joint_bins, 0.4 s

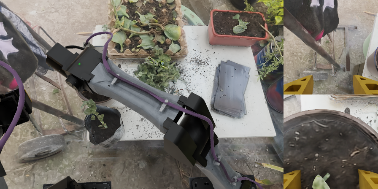R joints 54 134 125 -68 21 54, 346 148 110, 41 -4 -91, -4 -100 3, 59. L joints 29 51 61 -56 6 6, 230 334 261, 66 24 -72, 34 -94 0, 43. Camera 62 43 719, 35 -4 -94, -4 -100 2

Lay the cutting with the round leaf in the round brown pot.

128 130 132 126 128 128 158 128 128 128 128 128 128 122
